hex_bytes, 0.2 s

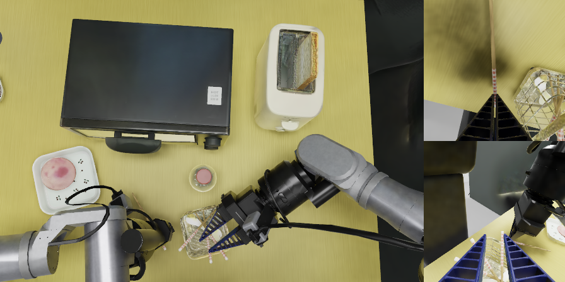R 18 704 -106, -76 21 -61, -65 -14 75, 28. L -94 816 -116, 16 98 -8, 83 -9 55, 5. Camera 872, 4 99 15, 100 -4 0

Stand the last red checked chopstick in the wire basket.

8237FF7B0800800800B617EB8477767B1791789FFF
